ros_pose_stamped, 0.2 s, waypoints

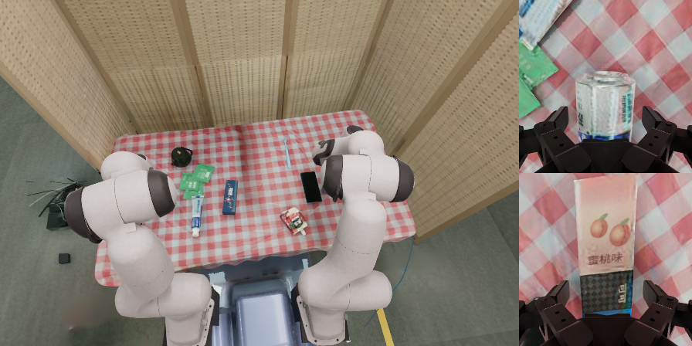R 544 -396 29, 0 0 -100, -49 -87 0, 85. L 424 396 47, 0 0 -100, -79 61 0, 85. Camera -96 -2 1202, 49 -3 -87, -4 -100 1
right_pose: {position: {x: 0.5442, y: -0.3961, z: 0.0293}, orientation: {x: 0.968, y: -0.252, z: 0.001, w: 0.001}}
right_gripper: {position: 0.0849}
left_pose: {position: {x: 0.4244, y: 0.3964, z: 0.0473}, orientation: {x: 0.442, y: -0.897, z: -0.001, w: 0.000}}
left_gripper: {position: 0.0849}

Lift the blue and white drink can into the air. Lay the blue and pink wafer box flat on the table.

right_pose: {position: {x: 0.5452, y: -0.3963, z: 0.0266}, orientation: {x: 0.968, y: -0.252, z: 0.000, w: -0.001}}
left_pose: {position: {x: 0.4263, y: 0.3974, z: 0.0327}, orientation: {x: 0.441, y: -0.898, z: 0.001, w: 0.001}}
